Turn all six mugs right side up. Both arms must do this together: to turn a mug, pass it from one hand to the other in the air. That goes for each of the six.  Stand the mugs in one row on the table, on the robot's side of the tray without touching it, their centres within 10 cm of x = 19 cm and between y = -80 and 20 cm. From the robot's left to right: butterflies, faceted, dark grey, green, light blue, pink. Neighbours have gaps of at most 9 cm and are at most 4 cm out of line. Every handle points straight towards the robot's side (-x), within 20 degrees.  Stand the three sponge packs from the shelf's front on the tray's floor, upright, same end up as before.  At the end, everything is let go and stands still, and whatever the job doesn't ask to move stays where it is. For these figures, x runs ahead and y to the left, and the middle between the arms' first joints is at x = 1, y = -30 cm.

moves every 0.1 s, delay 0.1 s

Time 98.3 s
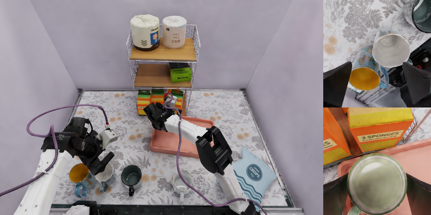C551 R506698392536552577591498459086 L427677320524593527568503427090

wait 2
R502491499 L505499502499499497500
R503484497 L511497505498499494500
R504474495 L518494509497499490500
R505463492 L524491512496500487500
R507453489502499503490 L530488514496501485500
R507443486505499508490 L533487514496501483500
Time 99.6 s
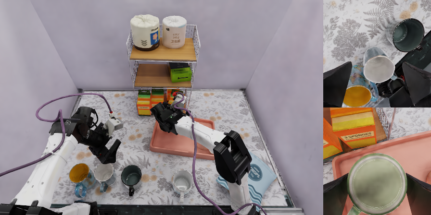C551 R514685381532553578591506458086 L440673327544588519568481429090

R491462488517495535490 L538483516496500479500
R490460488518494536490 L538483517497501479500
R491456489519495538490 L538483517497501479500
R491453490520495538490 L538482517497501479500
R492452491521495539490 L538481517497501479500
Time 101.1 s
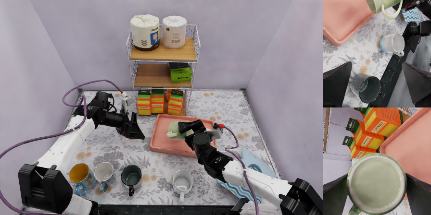C551 R521673357489527596547586481086 L474661344586550512546436438090

R496441480524492539490 L535483514495503479500
R497440478524492539490 L534485514494503479500
R497439476524491539490 L533485514495503479500
R498438474525491540490 L533484514495503480500
R493435474525491539490 L531483513496503481500
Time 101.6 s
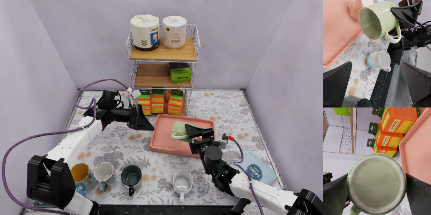C551 R524668351484510598518598493086 L485657349594532511532424443090

R489435474525491538490 L528482512498503482500
R491439480522492531490 L520486508499503487500
R491447487518494524490 L514489505500503490500
R492455492514496518490 L511491503500503492500
R490460494512496515490 L510495501500503494500
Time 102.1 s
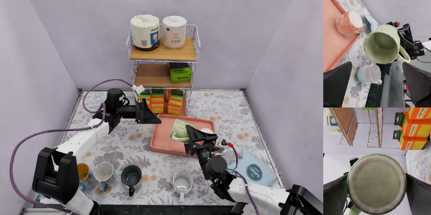C551 R521659346480491598493599508086 L493652354598517510520418446090

R487462495511495513490 L509499500500503495500
R486459495512495512490 L508501500499503496500
R487455496512495513490 L507502499499503496500
R486454495512495513490 L507503499499503496500
R487456495512495512490 L507504499499503497500
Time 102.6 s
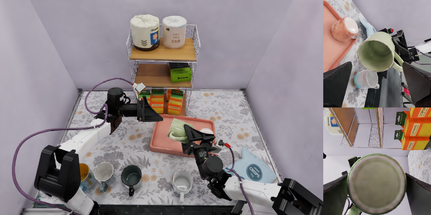C551 R518659347481491598491599508086 L495650355599512510516417447090

R489459495512495512490 L506504498500503498500
R492462494511495511490 L505504498
R495462494511495511490 L504503498
R495461493511495511490 L503504498
R494461493511494511490 L503504498
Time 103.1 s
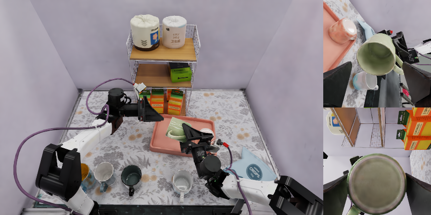C551 R516658347482490598490599508086 L496650355599511509514416447090

R494461493511494511490 L503504498
R495463493511495510490 L502503498
R496469493509495509490 L501502498
R498477493507496506490
R499485495505497504490
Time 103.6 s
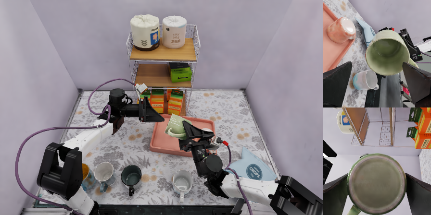C551 R515652347480483597484598514086 L497651355599510507512417446090

R500490496504498503490
R500495498
hold
R500503501
R500506501
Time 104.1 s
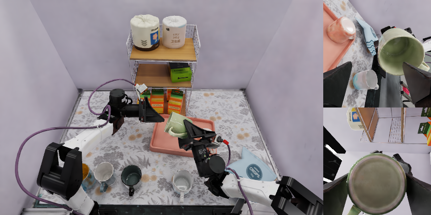C551 R515647346479477595478596519086 L497651354599510507512417446090

R500507502498501498490
R500506501498501498490
R500506501498501498490
R500506501498501498490
R500506501
R500506501
R501504501
R501503501
